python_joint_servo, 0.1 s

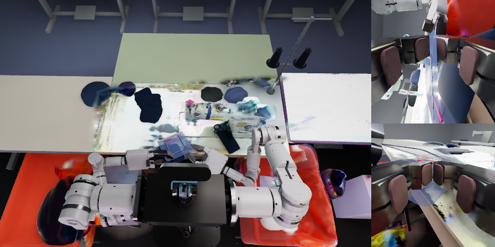R joints -30 90 83 84 -57 -101 -19, 397 16 20, 52 84 -13, 85 -53 0, 17. L joints -75 -95 74 -113 -85 100 155, 317 88 59, 12 -99 -9, -31 4 -95, 13. Camera -129 -10 1393, 46 2 -89, 2 -100 -1
right.servo_j([-0.531, 1.577, 1.451, 1.460, -0.987, -1.760, -0.326])
right.gripper.move(0.017)
left.servo_j([-1.302, -1.665, 1.296, -1.970, -1.476, 1.747, 2.699])
left.gripper.move(0.013)

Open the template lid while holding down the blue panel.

left.servo_j([-1.302, -1.665, 1.298, -1.965, -1.478, 1.747, 2.701])
